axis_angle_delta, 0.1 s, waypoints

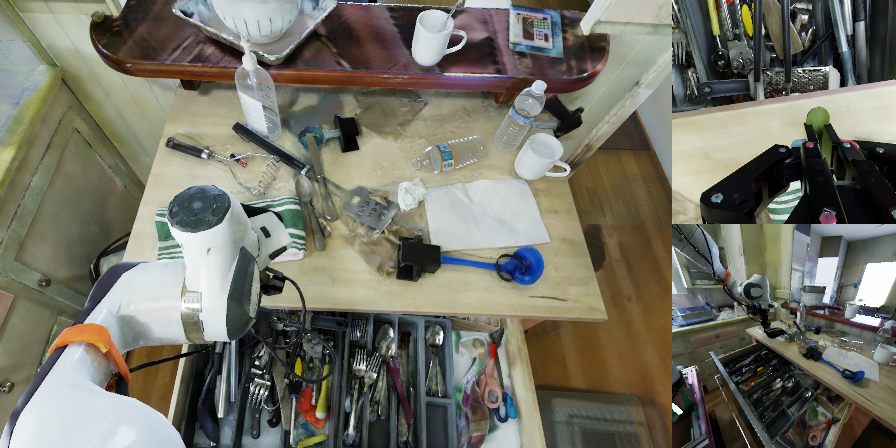R 523 51 91, 4 -1 -100, 12 99 -1, 13. Camera 309 -111 802, 46 3 -89, 9 -100 1

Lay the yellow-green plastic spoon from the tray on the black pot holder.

position: 4.1 3.9 -0.5; rotation: 0.06 0.26 0.96 8.5; gripper: 0.0
